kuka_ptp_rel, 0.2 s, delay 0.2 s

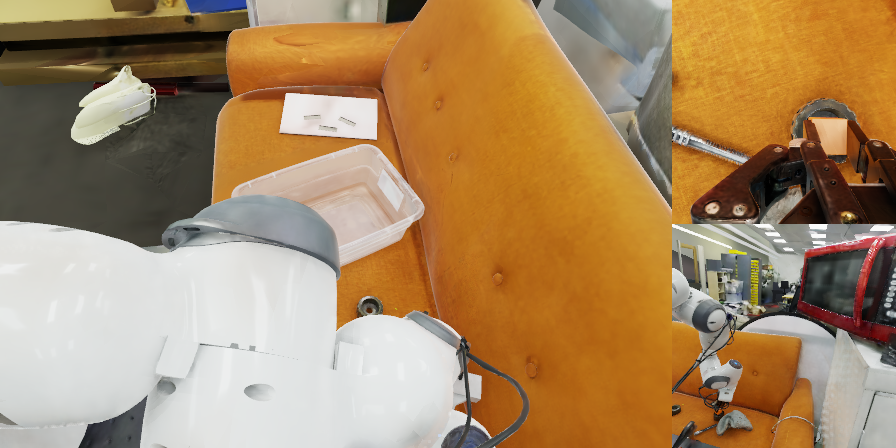R joints -18 77 15 -96 28 168 68, 538 19 61, 3 35 -94, 94 -34 -10, 25. Camera 360 -199 984, 7 60 -79, 99 -12 0

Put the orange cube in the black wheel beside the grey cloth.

PTP_REL {A1 0.08, A2 0.86, A3 -0.04, A4 0.87, A5 -0.10, A6 -0.03, A7 -0.06}
GRIP(0.0)
